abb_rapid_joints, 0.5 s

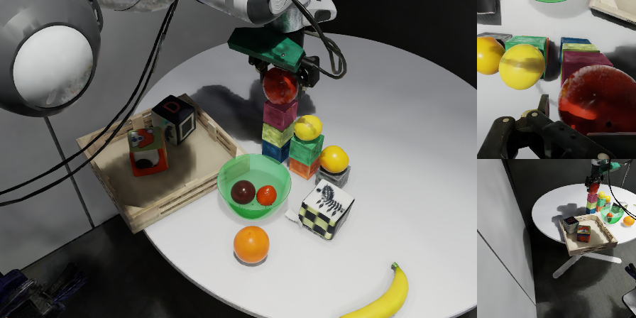R joints -2 52 1 -64 0 122 -6, 793 -26 191, 10 0 -100, -7 100 0, 87. Camera 162 -402 746, 54 42 -73, 62 -79 0
MoveAbsJ [-2.5,51.7,0.6,-64.5,0.0,121.9,-5.6], vmax, fine, tool0;
g_MoveTo 87.2;

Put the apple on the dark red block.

MoveAbsJ [-2.7,44.2,0.9,-70.5,0.4,120.4,-5.9], vmax, fine, tool0;
